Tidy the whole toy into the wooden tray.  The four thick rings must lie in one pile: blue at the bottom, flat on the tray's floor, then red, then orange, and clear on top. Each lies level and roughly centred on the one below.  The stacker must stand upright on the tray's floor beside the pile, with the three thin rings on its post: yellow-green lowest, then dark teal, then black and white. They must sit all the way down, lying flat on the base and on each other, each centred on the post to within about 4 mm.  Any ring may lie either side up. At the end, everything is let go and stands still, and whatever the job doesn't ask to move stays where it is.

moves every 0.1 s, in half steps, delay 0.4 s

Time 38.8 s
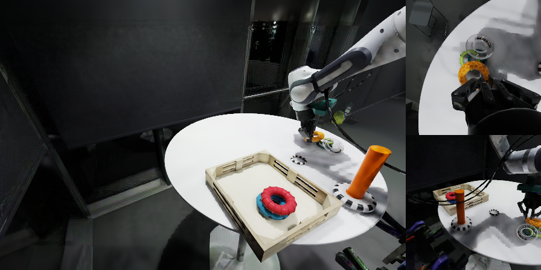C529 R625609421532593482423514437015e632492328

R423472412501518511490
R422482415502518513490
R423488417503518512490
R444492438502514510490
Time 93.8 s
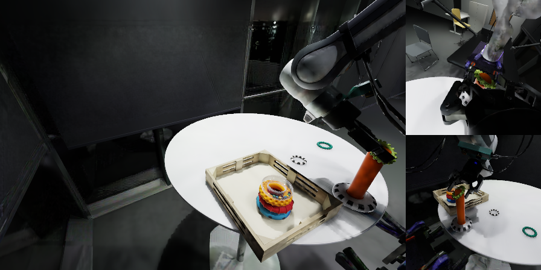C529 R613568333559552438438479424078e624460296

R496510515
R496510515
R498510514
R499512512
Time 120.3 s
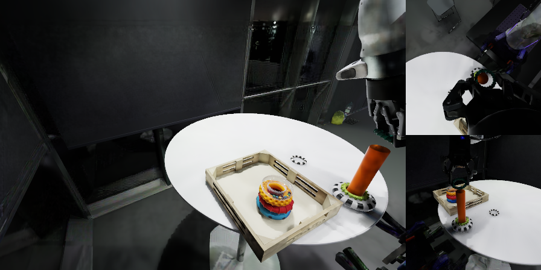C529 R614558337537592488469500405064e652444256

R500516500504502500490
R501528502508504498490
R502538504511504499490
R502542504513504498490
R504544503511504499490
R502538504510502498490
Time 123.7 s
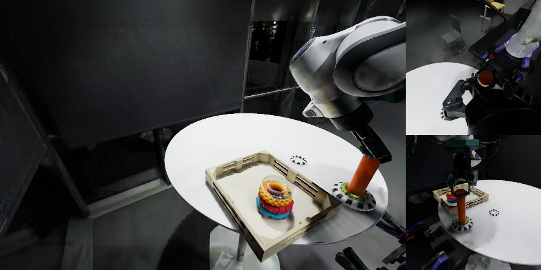C529 R613569338568572482470505405064e632450278

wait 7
R501520502
R501538502
R504568503
R504590505
R504604505
R504610505
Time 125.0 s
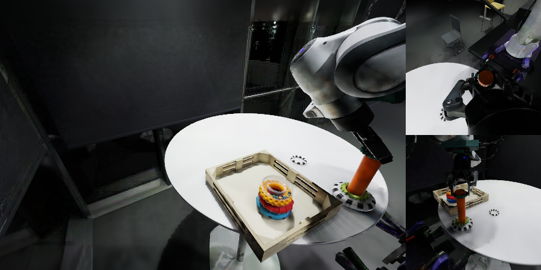C529 R613571338568572482470505405064e632450279

R503584505
R501582506
R500584509
R500564509
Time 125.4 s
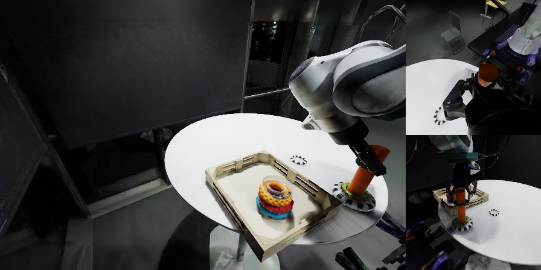C529 R613583337567572483471505404064e628453284

R502558508
R502552508
R500540509
R500532509
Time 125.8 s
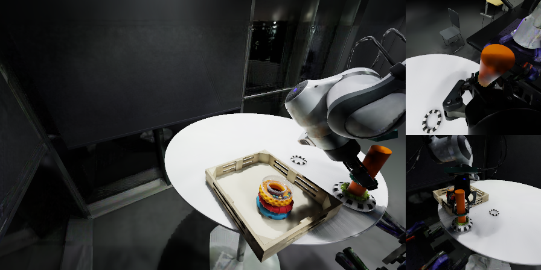C529 R614595337567572483471504404064e624456290

R501520511
R499512512
R500506513
R498504514
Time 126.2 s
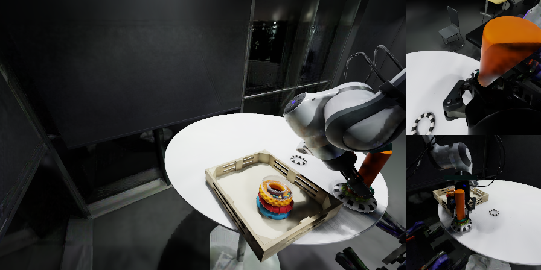C529 R614601336567572482471504404064e622459293

R499504512502502499516
R497504508502502499516
R497504504500500500516
R496502502500500500511
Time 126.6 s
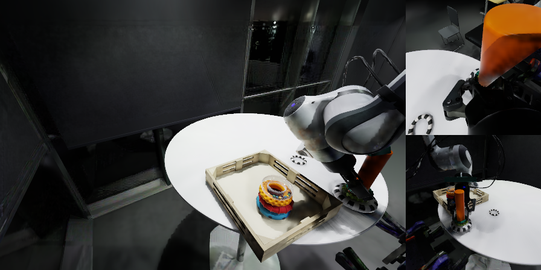C529 R614602336567572482470504405064e622460294

hold
hold
hold
hold
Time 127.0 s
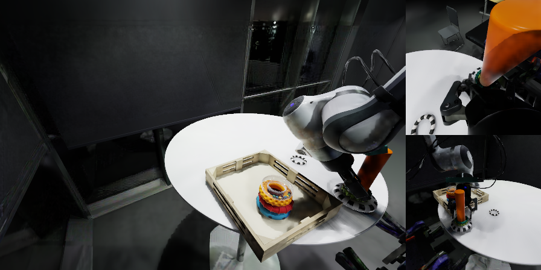C529 R614603338567572482469505405080e621460295

hold
hold
hold
hold
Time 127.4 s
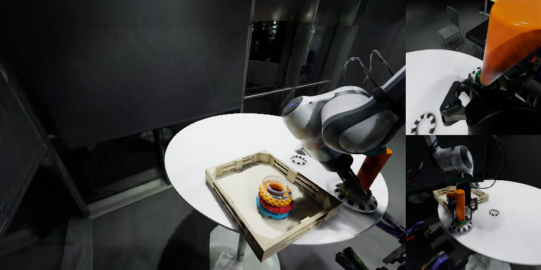C529 R614603338567572482470505405081e621460295

R492488502
R480478505
R456468514
R435460522
R437464517
R438474532493500499500
R443488547490498498500
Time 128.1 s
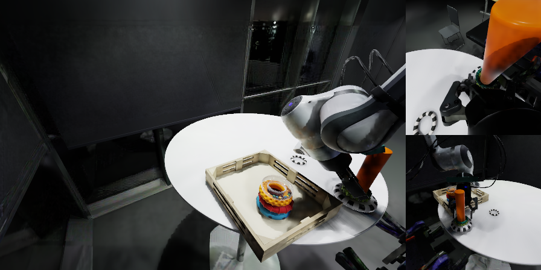C529 R612602339567572484470506405081e620461294

R447496561488498499500
R451506574488498499500
R457510582488498497500
R465512590488498497500
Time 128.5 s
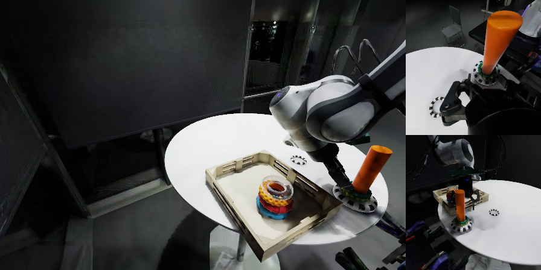C529 R603596345567573486471508405081e618462295

R476512571488498499500
R479512576488496499500
R480512580488496499500
R479510592490496498500
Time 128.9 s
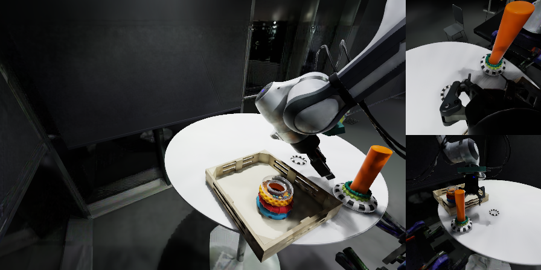C529 R596596356567572486473507404081e614468300

R483508577490496498500
R484510578490496498500
R486512573490496498500
R487510570492496497500
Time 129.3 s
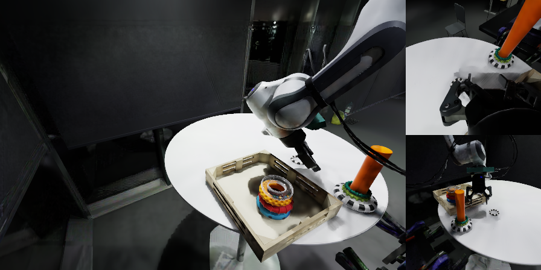C529 R593598367567572485474505404081e611475305

R488510563492496497500
R490508553492496497500
R492506544492496497500
R495504536493496499500
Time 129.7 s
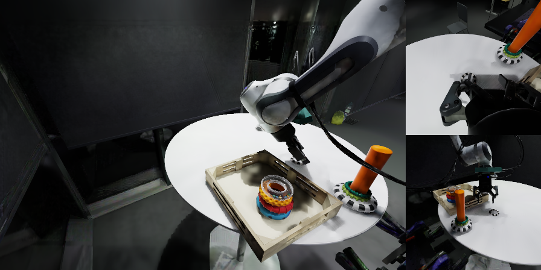C529 R591599377568572485475503403081e608482310

R498504532493498499500
R498502529493498499500
R499502527493498499500
R499502527493498499500
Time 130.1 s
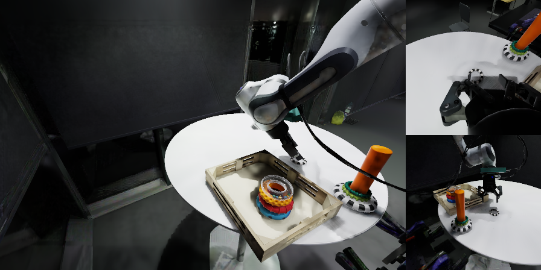C529 R589600383568572486477503403081e606488313

R500502524493498499500
R502502519493498499500
R504502514493498499500
R505502511493498499500
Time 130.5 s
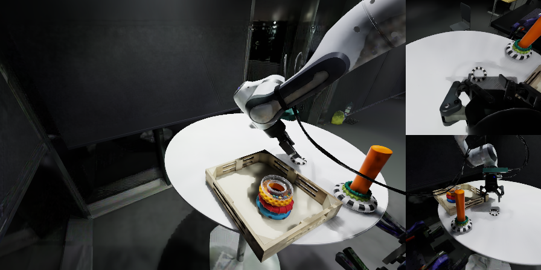C529 R588600387569571486477503403081e606491314

R506500508493498499500
R505500506494498501500
R504500505
hold
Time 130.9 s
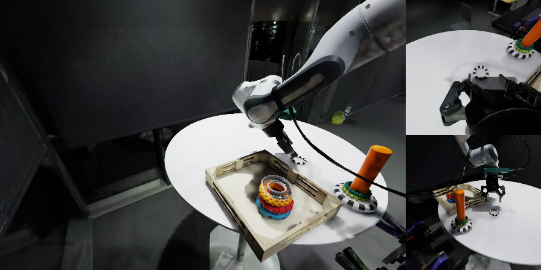C529 R588600388569571486477502403081e605493315

hold
R496500497
R496500497
hold
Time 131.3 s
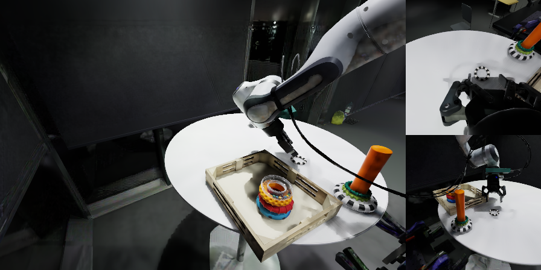C529 R589600389569571485478500402081e605494316

hold
hold
hold
hold
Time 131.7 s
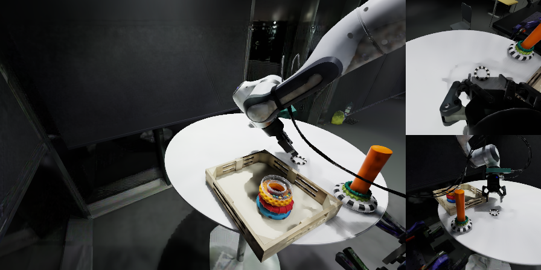C529 R588600389569571484478499402081e606495316

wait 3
R512512497
R525524492
R540542490
R549558488502500499500
R546560489
R535558490
R521542492
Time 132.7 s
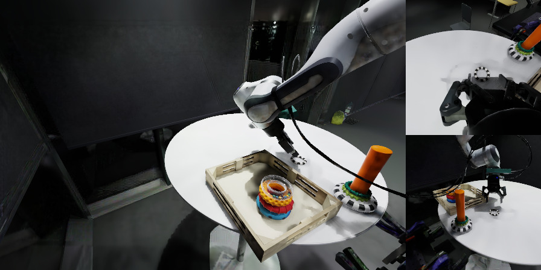C529 R591602389569570484478499402081e606495317

R512530497
R505516497
R504510500
R504506500
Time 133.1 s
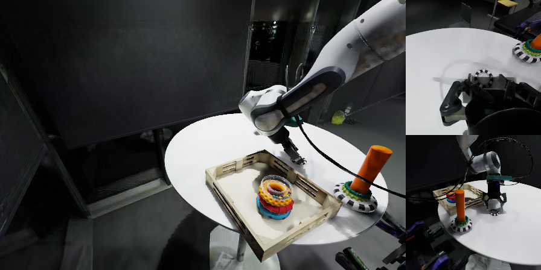C529 R596609388570570483478498402081e608495318

R504506500
R504506500
R504506500
R504504500504502500460
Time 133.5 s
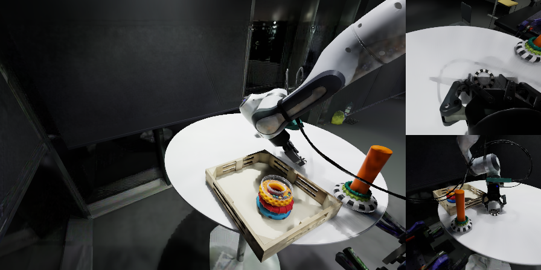C529 R597611387570570483478498402081e608496318

R505500497502502499460
R504496498502500499460
R500496496500500500460
R499500494500500500460
R497500495500500500460
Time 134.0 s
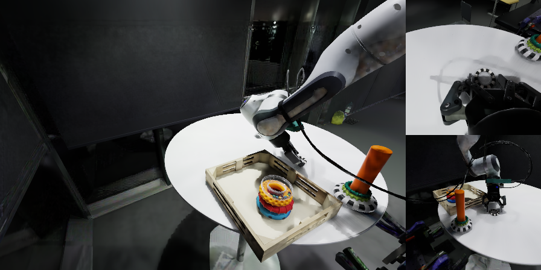C529 R597612388569570484478500403068e608496318

R498500496498500501460
hold
hold
hold
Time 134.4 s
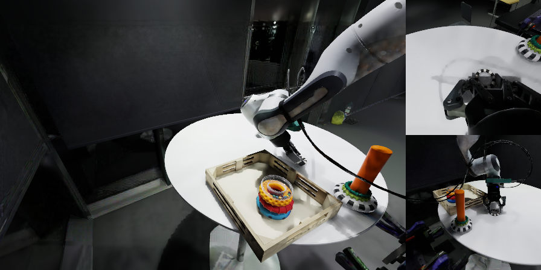C529 R597612388570570484478500402061e608495318

hold
R497486499
R497470499
R501438493500500504490
R506408484
R517380461501498511490
R527362441501496515490
R537358420500494520490
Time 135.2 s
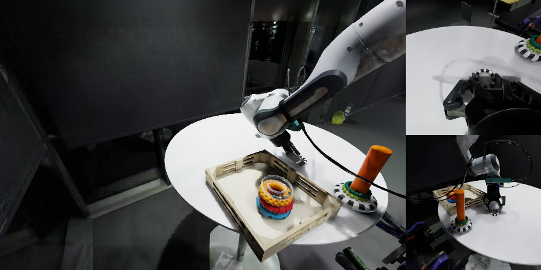C529 R597610388569571485478500403061e608492317

R544360406500492522490
R548366395500492524490
R548370391500492524490
R549376388500490524490
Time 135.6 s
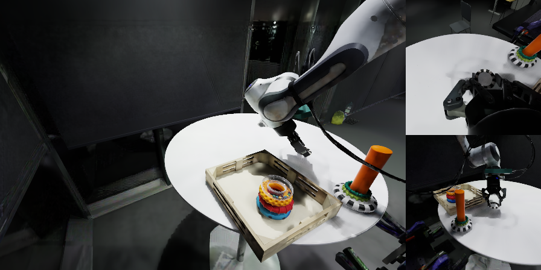C529 R598596385566574486478502403061e612481312

R548380387503490525490
R548390382503490525490
R548400378504488527490
R542428387504488522490
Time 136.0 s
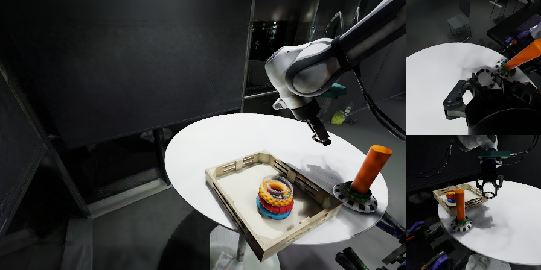C529 R604575370558581488479500402061e626459294

R534454404505490520490
R526474424505492515490
R517486443503492512490
R512490459502492508490
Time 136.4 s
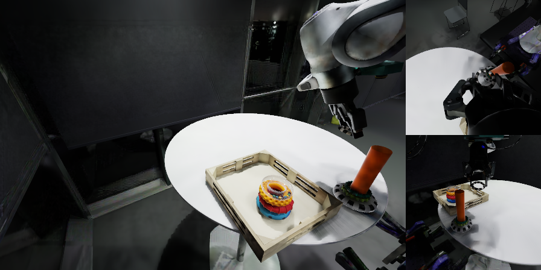C529 R610561354548587490482499402061e639448275

R507490472501492506490
R504490480501494506490
R502490486503494505490
R501490488502494504490
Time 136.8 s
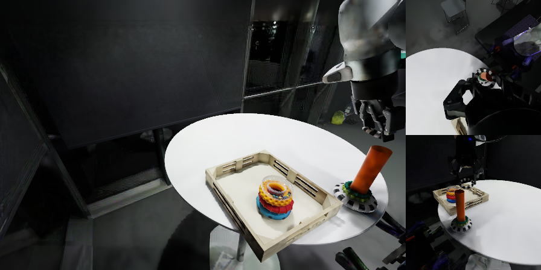C529 R613559344543590492483500401061e647444261

R499490489502494504490
R498490487502494504490
R497488493502492504490
R496486497501492502490
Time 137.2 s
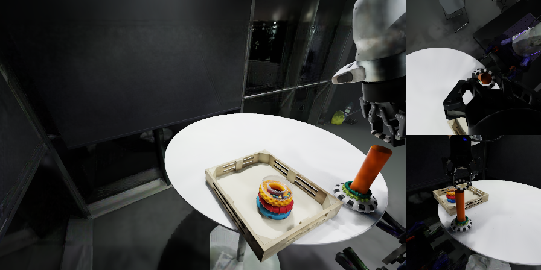C529 R615559339540591493483499401061e650444256

R495486503501494502490
R494486505501494502490
R492486506501494502490
R493486508500494500490
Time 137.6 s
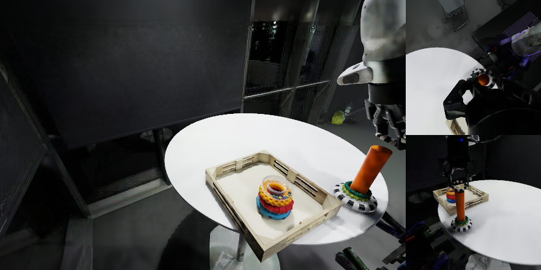C529 R615560337539592493484500401061e652444254

R494488507
R496490506
R499492507
R501494506
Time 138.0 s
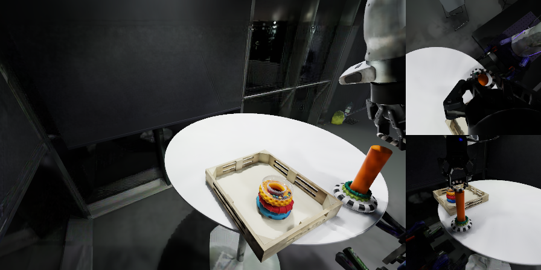C529 R615559336539592494485500401061e653444253

R503496505
R502498504
hold
hold
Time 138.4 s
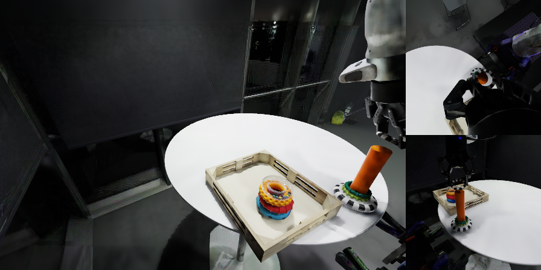C529 R614558337538592495487500401061e653444252

hold
hold
hold
hold
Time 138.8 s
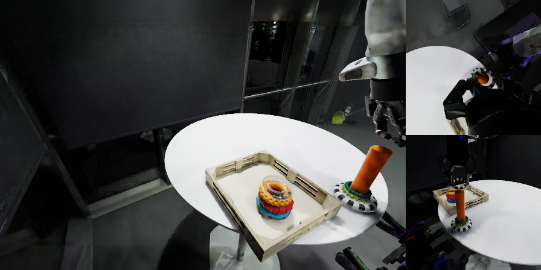C529 R615558337538592495487500401061e653444252

hold
hold
hold
hold
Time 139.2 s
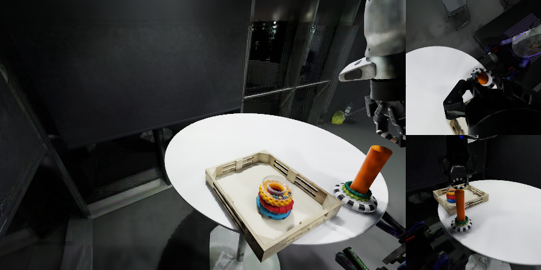C529 R615558337539592494487500401061e652444253

hold
hold
R502508499
R502516499
